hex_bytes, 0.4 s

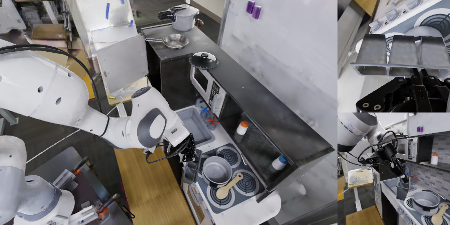R 101 646 332, 53 82 -20, 27 6 96, 7. Camera 816, 0 75 66, 100 0 0

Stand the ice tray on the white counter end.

4665A0BDA9E876BABAFFF
